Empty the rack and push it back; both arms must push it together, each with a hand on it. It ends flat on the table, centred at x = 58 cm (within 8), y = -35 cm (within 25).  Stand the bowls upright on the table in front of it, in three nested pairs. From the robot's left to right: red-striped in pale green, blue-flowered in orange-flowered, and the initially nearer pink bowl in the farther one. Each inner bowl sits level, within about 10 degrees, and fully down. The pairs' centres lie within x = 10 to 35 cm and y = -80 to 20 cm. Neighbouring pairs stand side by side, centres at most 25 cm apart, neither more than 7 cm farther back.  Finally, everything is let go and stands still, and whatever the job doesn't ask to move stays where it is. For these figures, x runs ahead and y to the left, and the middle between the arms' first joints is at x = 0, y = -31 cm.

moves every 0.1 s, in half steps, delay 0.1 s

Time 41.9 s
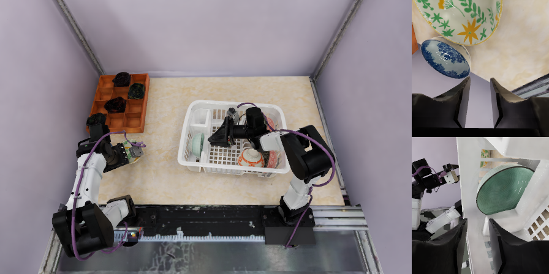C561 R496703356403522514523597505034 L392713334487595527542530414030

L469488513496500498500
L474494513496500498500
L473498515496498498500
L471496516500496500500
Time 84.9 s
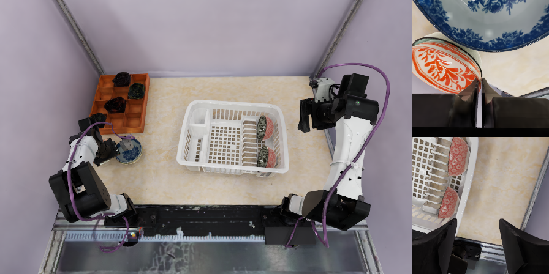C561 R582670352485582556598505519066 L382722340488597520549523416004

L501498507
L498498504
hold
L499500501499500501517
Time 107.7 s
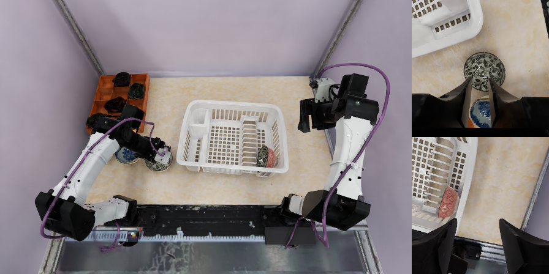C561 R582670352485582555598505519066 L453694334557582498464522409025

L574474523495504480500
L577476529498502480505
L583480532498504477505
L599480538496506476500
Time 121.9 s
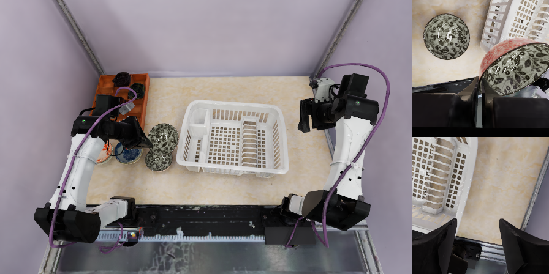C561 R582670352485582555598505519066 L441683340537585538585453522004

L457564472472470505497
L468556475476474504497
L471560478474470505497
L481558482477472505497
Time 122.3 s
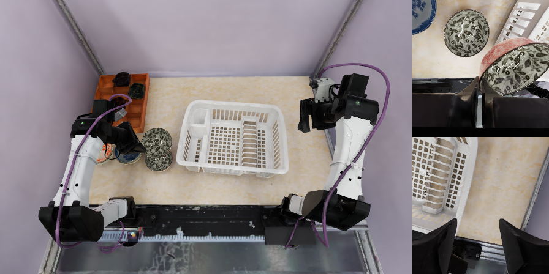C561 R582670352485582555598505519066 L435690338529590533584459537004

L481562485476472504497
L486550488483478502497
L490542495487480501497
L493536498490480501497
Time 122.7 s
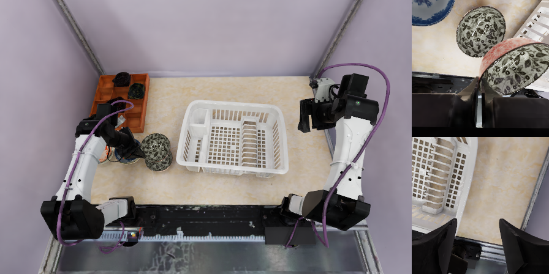C561 R582670352485582555598505519066 L433697336524594526581466548004

L494538497490482501497
L496536496490482501497
L497534494490484501497
L497530494490486501497
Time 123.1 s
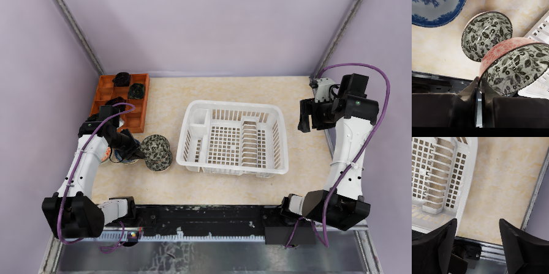C561 R582670352485582555598505519066 L432701337520595524578469555004

L497530494492486500497
L500532492490488501497
L500526489492490500497
L502520490493492498497
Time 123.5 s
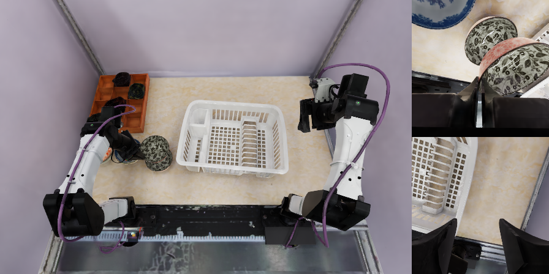C561 R582670352485582555598505519066 L431704337518596522576472559004

L503514492494494497497
L505514490496496498497
L503514489496496498497
L503512489496496498497
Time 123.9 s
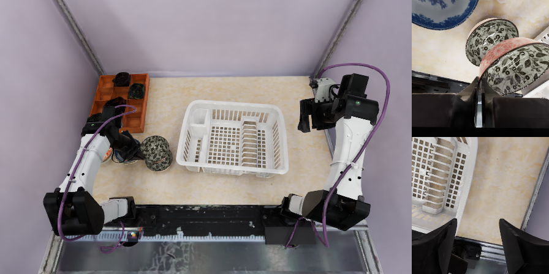C561 R582670352485582555598505519066 L431704337517596522575473560004

L503510489
L503504494
hold
hold
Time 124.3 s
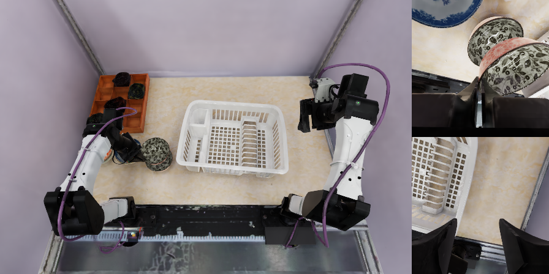C561 R582670352485582555598505519066 L431706336517596520574474562004

L501496499
hold
hold
hold
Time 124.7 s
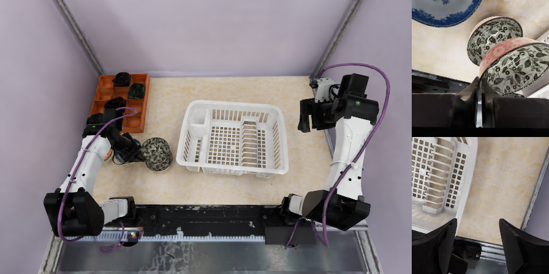C561 R582670352485582555598505519066 L431705336517596521574473562004

hold
hold
L500514500
L500526500499502496497
L500554500
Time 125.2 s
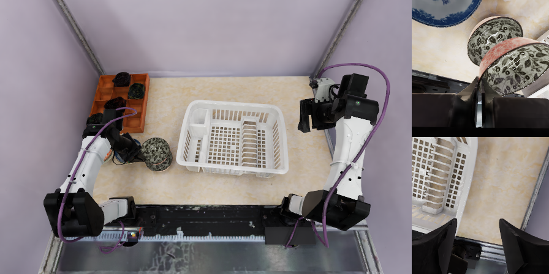C561 R582670352485582555598505519066 L431707335517596521574473562004

L498574504502502493497
L500562508503502492497
L500548514504502493497
L499532523507502493497
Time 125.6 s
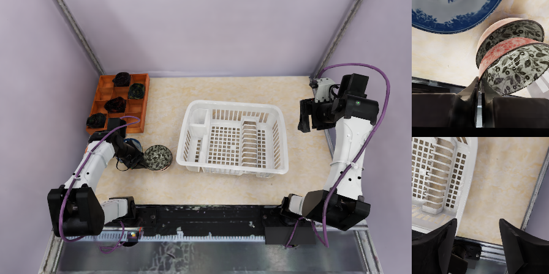C561 R582670352485582555598505519066 L431717333519597518573474563004

L501526521509504495497
L501524513506504495497
L501516510503504494497
L500510508503502494497
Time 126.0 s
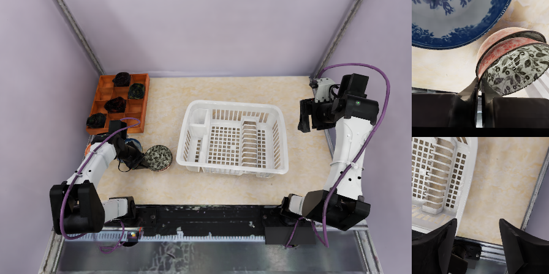C561 R582670352485582555598505519066 L431721335520596521573471562004

L500508506
L500506506
L500504503
L501502504
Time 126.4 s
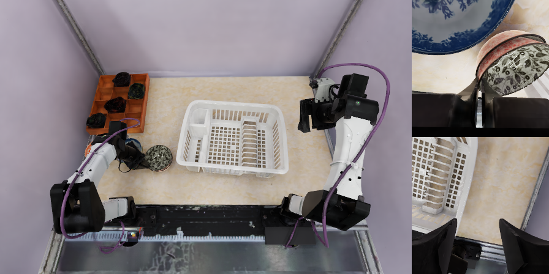C561 R582670352485582555598505519066 L431722335520596521573471562004

hold
hold
hold
hold
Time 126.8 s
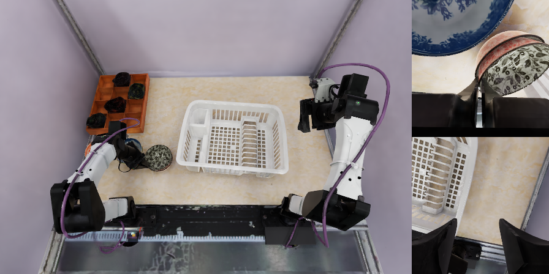C561 R582670352485582555598505519066 L431722336522595521572470562004

L500502500500502500517
L499502501500502500517
L499502501500500500515
L494504497
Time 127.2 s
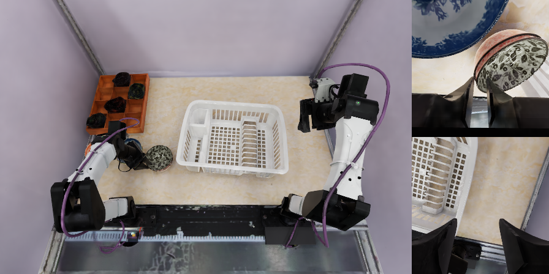C561 R582670352485582555598505519066 L432722336524595522573468561019

L494502497
L496502496
L496502496
L493490493
L490480490
L484458483
L481434482
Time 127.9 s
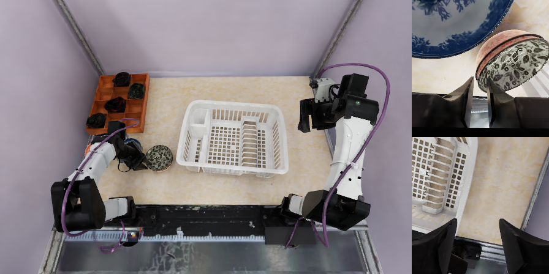C561 R582670352485582555598505519066 L431722334524595520572469562020

L499414482508514509500
L525408477515528513500
L532432473511528512500
R479508481497498500481 L540448470510530513492
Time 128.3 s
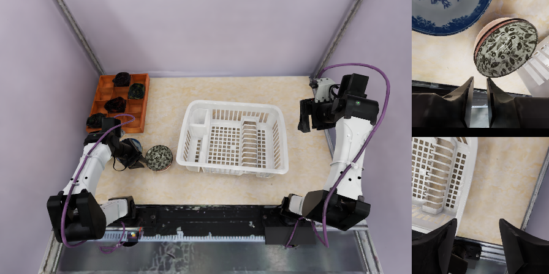C561 R582670352485582555598505519066 L433710333522594525579468553020

R456516462496496498481 L540460473507524513492
R438524443494494497486 L547458477509526516494
R449518455 L537460487511516512500
R455520455496500498481 L536460494514512512500
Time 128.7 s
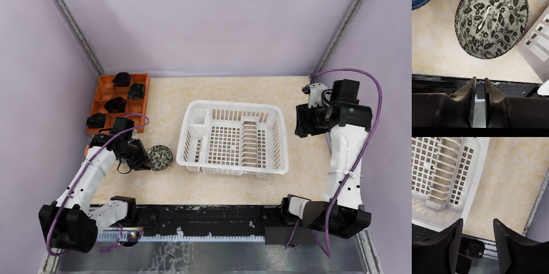C561 R574672346483582555597504524048 L441706328522595523589471536012

R455528452493502498481 L538462494514512512500
R441538443490500498487 L551460490515518513500
R457524458494502497500 L540462495514512509500
R460522458494504497482 L537464498514508509495
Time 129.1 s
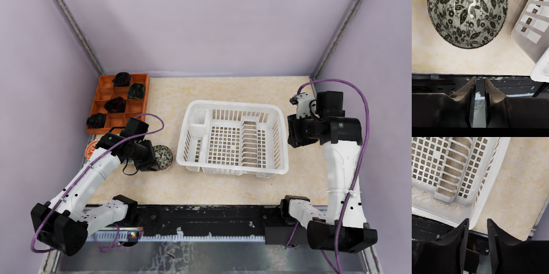C561 R566675338481583552596504529029 L449703325520595525594474522012

R459528456493506496482 L540468498514510512495
R445540445490502495487 L553464494517516515500
R462530459493506496500 L542468498514512509500
R467528459493510496488 L540470501515508510495
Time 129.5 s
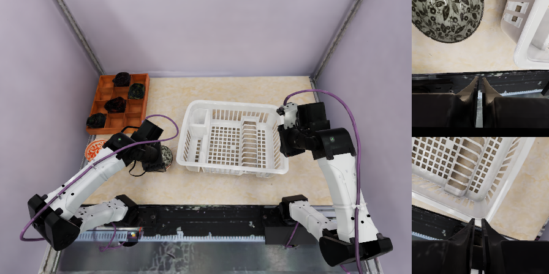C561 R556678330479584550594504534011 L457700322519594527597478509005

R466532458492512494488 L540470501517508509495
R452542446490508493495 L555466497519516512500
R467532459493510493500 L544470500515512507500
R474532461496516493500 L542472504517510509500
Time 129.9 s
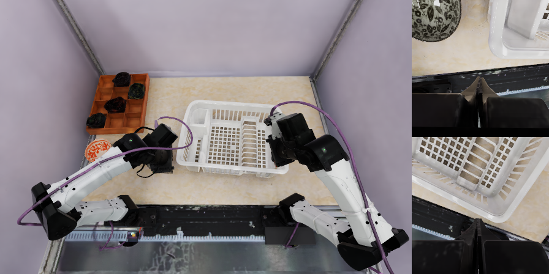C561 R548682323477586546592504539000 L464698320518594530598482497000

R473536462496516493500 L544472503517510509500
R459546451495512491500 L558468500521516510500
R473536465496512493500 L547472500517512506500
R480542473497516491500 L545474501518512508500
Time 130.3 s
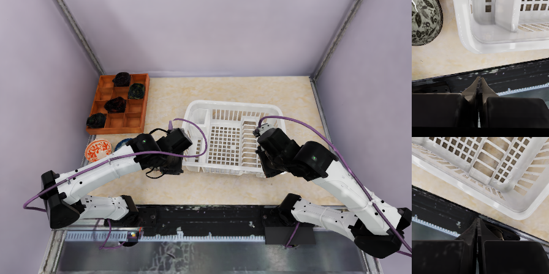C561 R540686315476587543591505541000 L472697318516593533598488485000

R482548478499516490500 L544476503518512508500
R478558474499510487500 L551474501518514508500
R474552478500508492500 L550476500517514506500
R485532495504512496500 L540482504518512505500
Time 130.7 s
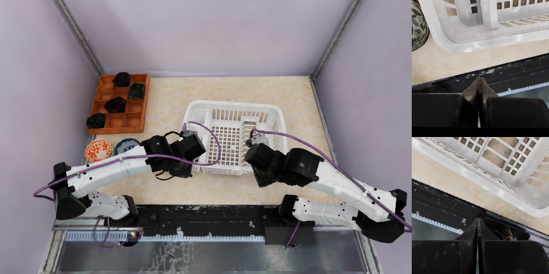C561 R537693310481590540592502539000 L479696317515592535597493476000

R493516507507512499500 L534486504517510503500
R500508511507512499500 L531490504517510503500
R503506511507508496500 L531488507516510502500
R505506509506506495500 L532486511516510499500
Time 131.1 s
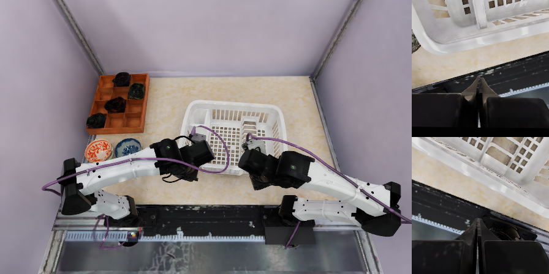C561 R535694309482589541593503536000 L482698315513592537595498470000

R505508509506504495500 L532484511516510499500
R505508506504502496500 L532484511516510496500
R504506504 L534484509514510498500
L529482511513506496500
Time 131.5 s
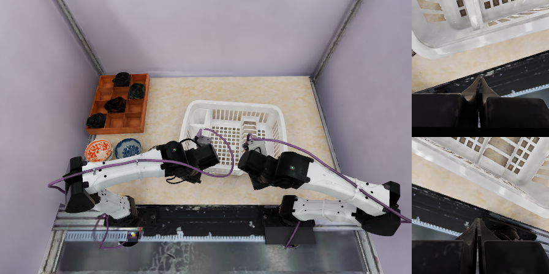C561 R536695310484589543594501534000 L484699315514591538594501465000

L525480512513504496500
L519478512511502495500
L517476512511502495500
L517476512511500495500
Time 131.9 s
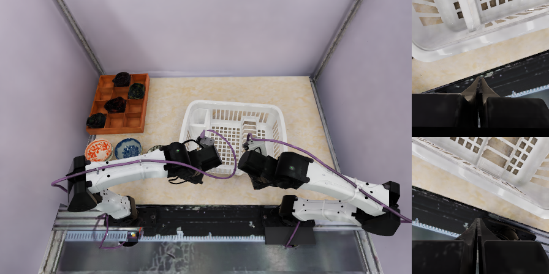C561 R536695311484588544594500534000 L485699315513591539593502463000

L517476512510500493500
L514482509509500495500
L507492504506500497500
L503496503
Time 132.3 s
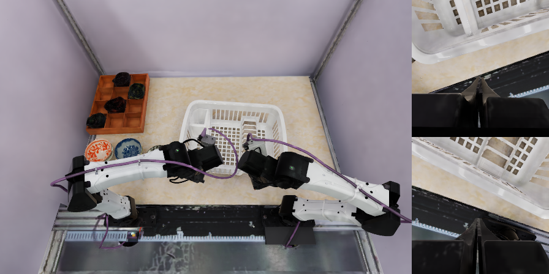C561 R536695311484588544594500534000 L487697316516589543593501463000

hold
hold
hold
hold
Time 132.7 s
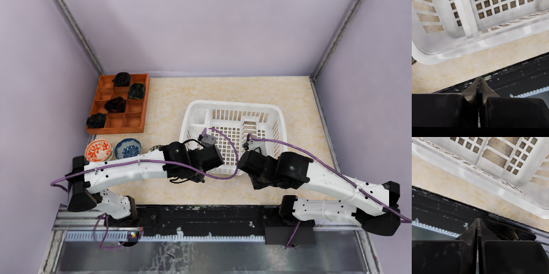C561 R536695311484588544594500534000 L487696316516589543593501463000

hold
R501524504 L500526506
R503550511 L503552511
R503568511 L500574511
R497566508 L493590504
R490546518503498506500 L494576514
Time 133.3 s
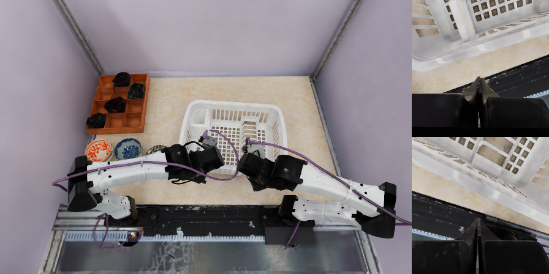C561 R538705311488590543594497533000 L488703317517588544593501462000

R488530528501498507500 L498558527
R489512541501498507500 L500538535
R492504544501498507500 L499528537
R493500545501494504500 L496524534496500501500
